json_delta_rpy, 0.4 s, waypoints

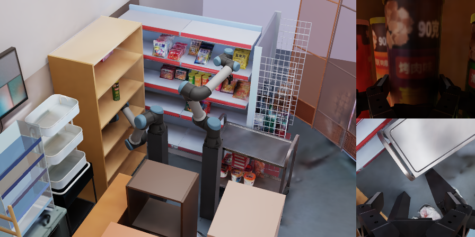R 330 -252 35, 1 1 -100, -65 -76 -1, 85. L -62 943 -515, -82 58 0, 58 82 -1, 64. Camera -2856 -1071 2003, 75 30 -59, 37 -93 0

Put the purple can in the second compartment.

{"right": {"position": {"x": 0.0, "y": 0.0, "z": -0.1}}, "left": {"position": {"x": 2.2, "y": -1.1, "z": 3.6}, "rotation": {"roll": 0.3, "pitch": -0.1, "yaw": -0.1}, "grip": 0.63}}
